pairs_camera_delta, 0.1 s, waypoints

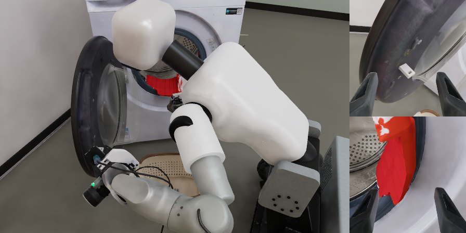R 6 -75 1113, -9 -38 92, 13 91 39, 39. L -188 93 639, -61 -40 68, 69 -69 21, 41. Camera 1028, 0 -76 -65

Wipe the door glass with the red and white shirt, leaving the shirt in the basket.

R: position x=-10 y=-3 z=+20 rotation rx=+4.0 ry=-0.5 rz=-3.3 grip=-3 | L: position x=-28 y=-28 z=-13 rotation rx=-6.8 ry=+2.8 rz=+12.1
